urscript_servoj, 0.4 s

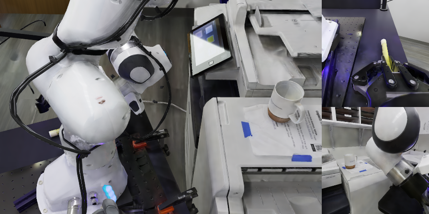R joints 18 32 31 -158 38 139 9, -17 230 44, -84 0 -55, 0 100 0, 16. Camera -11 -460 839, 24 63 -74, 93 -36 0
servoj([0.3060, 0.5501, 0.5346, -2.7588, 0.6618, 2.4274, 0.1556])
rq_move(208)

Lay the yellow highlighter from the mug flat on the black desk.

servoj([0.3043, 0.5546, 0.5301, -2.7538, 0.6614, 2.4208, 0.1610])
rq_move(134)
